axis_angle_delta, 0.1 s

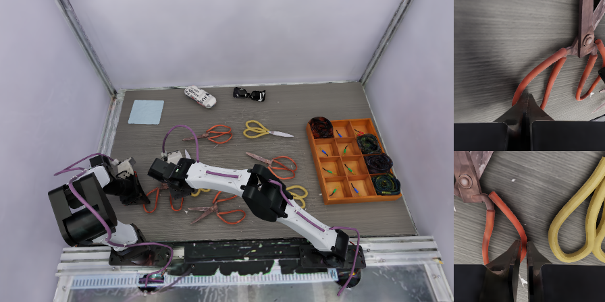R 212 197 19, 34 22 -91, 36 -93 -9, 5. L 188 320 17, 26 -40 -88, 22 -86 46, 0. Camera -169 -4 955, 51 3 -86, 2 -100 -3

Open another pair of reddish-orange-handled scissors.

right position: -0.1 0.2 0.4; rotation: 0.74 0.33 -0.58 0.8; gripper: 0.0
left position: 0.3 0.6 0.4; rotation: 0.94 0.35 0.01 1.5
